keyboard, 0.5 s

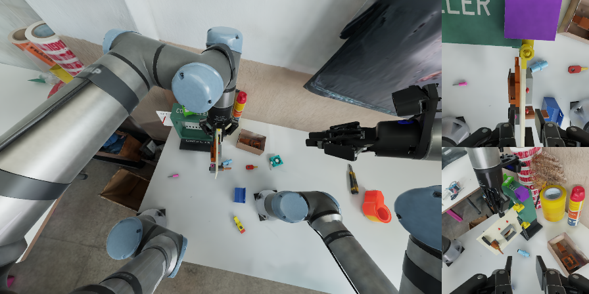R 278 309 159, -64 70 32, 65 26 72, 33. L 23 463 228, 1 97 -25, 100 -1 1, 29. Camera 762, 7 92 38, 100 -7 0

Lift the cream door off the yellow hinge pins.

L> f21 s5
